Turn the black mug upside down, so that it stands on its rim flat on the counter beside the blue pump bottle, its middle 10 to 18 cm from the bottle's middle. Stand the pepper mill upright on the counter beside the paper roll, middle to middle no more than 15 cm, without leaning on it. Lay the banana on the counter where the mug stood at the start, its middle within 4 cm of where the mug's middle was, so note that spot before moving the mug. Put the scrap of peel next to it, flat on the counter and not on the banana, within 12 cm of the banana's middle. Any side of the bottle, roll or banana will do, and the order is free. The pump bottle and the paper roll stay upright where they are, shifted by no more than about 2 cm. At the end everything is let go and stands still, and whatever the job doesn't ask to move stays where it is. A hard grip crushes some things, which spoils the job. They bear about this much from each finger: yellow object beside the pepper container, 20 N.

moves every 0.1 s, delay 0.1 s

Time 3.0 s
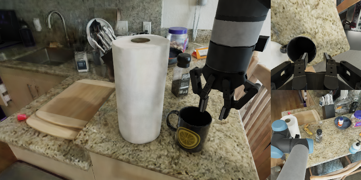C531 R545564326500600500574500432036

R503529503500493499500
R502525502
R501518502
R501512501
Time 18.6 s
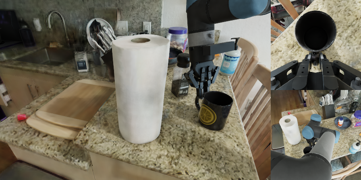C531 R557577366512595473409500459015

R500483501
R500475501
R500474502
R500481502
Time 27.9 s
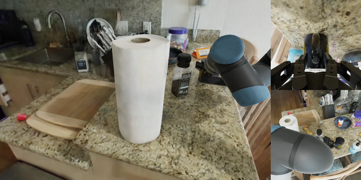C531 R581576412528558577406501534038

hold
hold
R499491498
R498483496
R495464490499497499500
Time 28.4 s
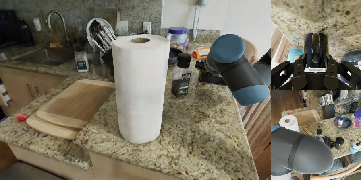C531 R581574412528558576406501534038

R493451486497493499500
R488438483494486497500
R484435483493481496500
R475438486491477495521
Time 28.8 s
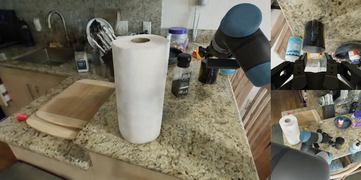C531 R577554407519562576402506520038

R470443488490476495521
R458456495489474494520
R451466499489473494507
R442483505489472493500
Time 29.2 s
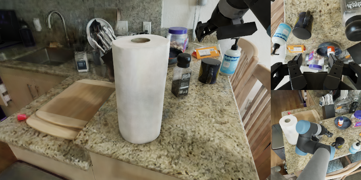C531 R560536404497572569403514482059

R441493506488471494500
R440500504488471493500
R440501501488470493500
R441502496488470493500
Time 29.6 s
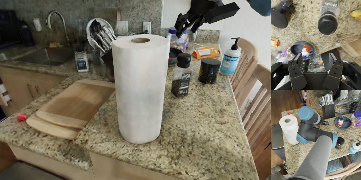C531 R538534405481582553418516446059

R441503492487470493500
R442504486487470493500
R442505483488470493500
R447518482488471494500
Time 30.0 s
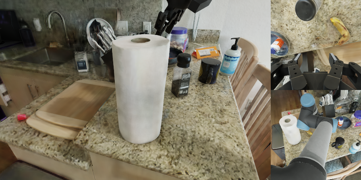C531 R518535401472591531446511417059

R451530483488472494500
R462548485488472493500
R470555488489473493500
R480565491489475494500
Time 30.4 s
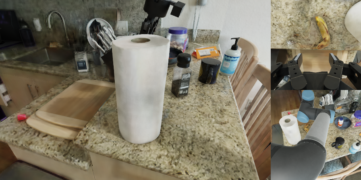C531 R505549396473596510474503403059

R484567493490476495500
R490567494491480495500
R494563496493483496500
R497548498495489497500
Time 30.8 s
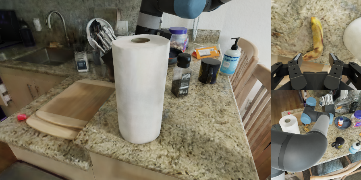C531 R501571394479597493500493400059

R498534499497493499500
R499516500
R500509500
R501504500
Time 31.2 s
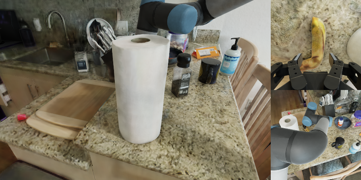C531 R500579393480597489506491401059

R501504500
R501504500
R501504500
R501503500
hold
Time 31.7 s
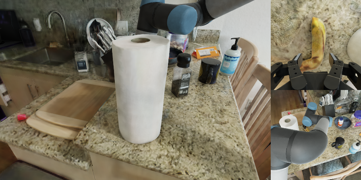C531 R500580393480597489506490401059

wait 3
R499506498
R498511497
R496518495
R495520494
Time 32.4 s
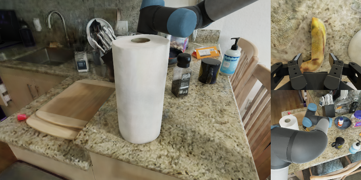C531 R500584393480597489506490401059

R494521494
R495520494
R496515495
R497511495
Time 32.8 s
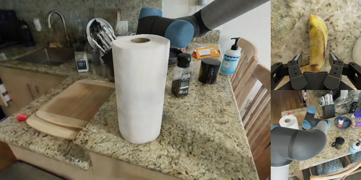C531 R498590391480597489506490401059

R498505497
R498502498
R499500498
R499500498
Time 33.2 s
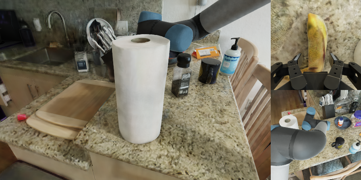C531 R498592391480597489506490401059

hold
R498499499
hold
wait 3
R500499500500500500468
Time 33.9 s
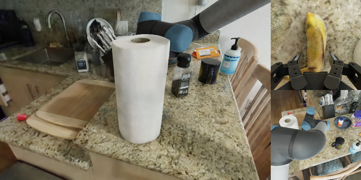C531 R498592390480597489506490401059

R500499500500500500468
R500499500500500500470
R500499501500500500486
hold
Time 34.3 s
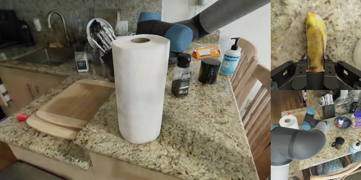C531 R498592390480597489506490401027

hold
R500490500
R500480500
R500472501
R500470501
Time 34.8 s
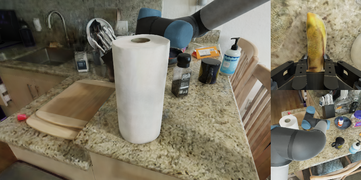C531 R498587390481597488506489401028

R499479501
R499488501
R499495502
R500496501
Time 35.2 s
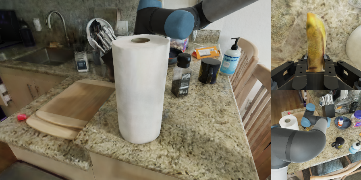C531 R498583390481597488506489401028

R500496501
R500497501
hold
hold
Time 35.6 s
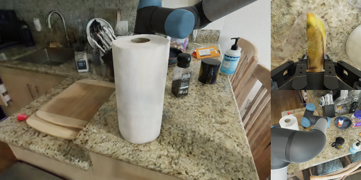C531 R498582390480597489506490401028

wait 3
R500492500500501500500
R500484500500502500500
R502463500500506500500
R504449499500508500500
R511434498500513500500
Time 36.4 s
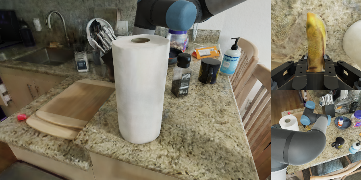C531 R498571390480597490500490401028

R517430497500516500500
R531435494500520500500
R541443490500521500500
R555463486500522499500
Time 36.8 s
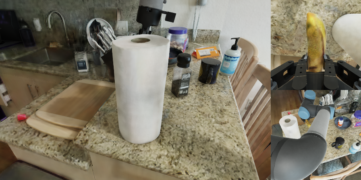C531 R508547388478597495478490403028

R562477485500523499500
R565493478500524500500
R563498472500524500500
R550502457500525500500
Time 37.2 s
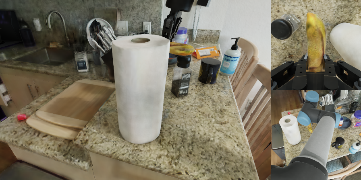C531 R531541381477597502451490413028

R538501448500525500500
R516502437500525500500
R503502433499525500500
R489511432499524500500
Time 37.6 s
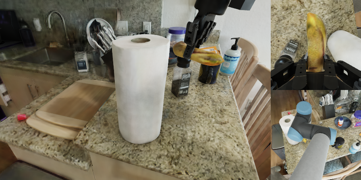C531 R539541360479597509426490433028

R486520435500524500500
R486539445500523500500
R489552454500522500500
R493564468499520499500
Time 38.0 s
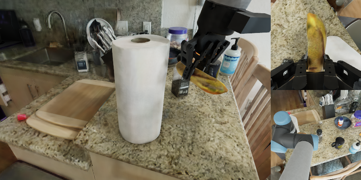C531 R535551340482597515410490458028

R495567476499518499500
R498565485499515499500
R500561489500512499500
R501553494500509499500
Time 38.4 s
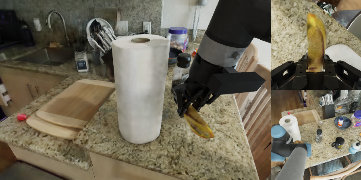C531 R533575333486597518403490478028

R501548495499507499500
R501537496499504499500
R501531496
R502522497
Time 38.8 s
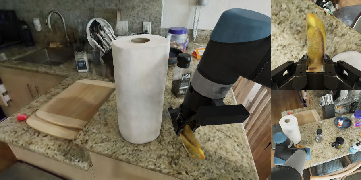C531 R533587333487597519402490483028

R502519497
R502512498
R502508498
R502505498499501500522
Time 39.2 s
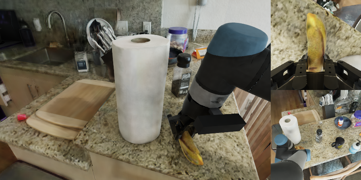C531 R533590333487597519402490483028

R502505497499501500522
R502505498500501499521
R502505498500500499508
R502504499
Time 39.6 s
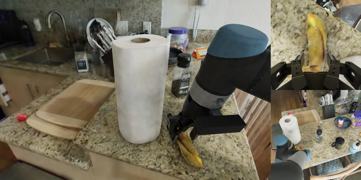C531 R533591332487597519402491483049

R501502499
hold
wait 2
R501492498
R502484496
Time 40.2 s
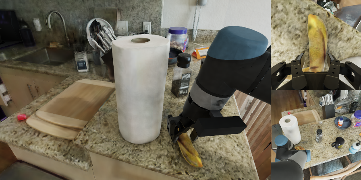C531 R533591332487597519402490484049

R509469499497503501500
R515461502495505503500
R529461516489512506536
R540468527486516508536
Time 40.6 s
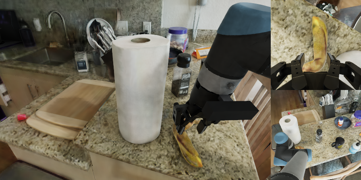C531 R539579333486598513401487490051

R546478537481521510534
R545483536480521511521
R540488538478523512509
R537489539478524512500
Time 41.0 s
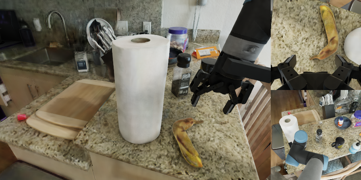C531 R555573346474596493405476522085

R531489543477525511500
R528488545478524511500
R521487549478524512500
R517488551478525512500
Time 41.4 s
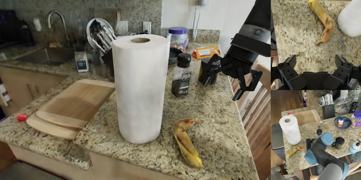C531 R565569361456587477421475557085

R510489555477525512500
R506489557477524511500
R500490560479523511500
R497490562480522510500
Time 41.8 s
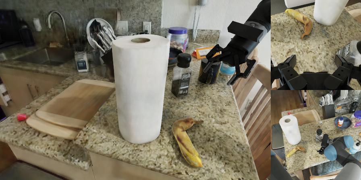C531 R568566381436571470446486583085

R491493559483519509500
R486495556485516508500
R482500536491510505500
R483503519494506503500
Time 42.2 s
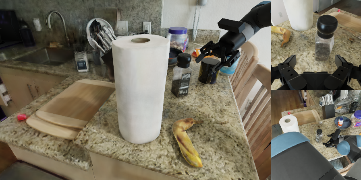C531 R563564401423558473466499594085

R489503504
R495500503
R499499502
R500499502
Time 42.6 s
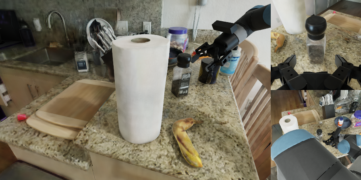C531 R561565402422557473468501595085

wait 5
R492503497
R484506494
R472512490
R466515487
R467516487
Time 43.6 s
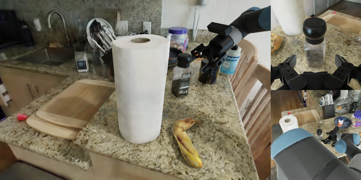C531 R552568399422557473468500595085

R473514488
R482510492
R488507493
R495503496500500500460
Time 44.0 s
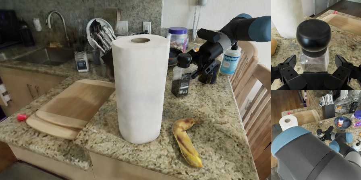C531 R545572397422557473468500595085

R498502497500500500460
R500501498500500500460
R500501498500500500460
R500501498500500499460
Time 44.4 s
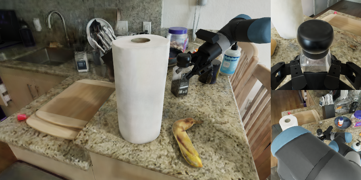C531 R544572397422557474468500595052

R500501498500500499460
R500494498499500499460
R500487498
R500480498
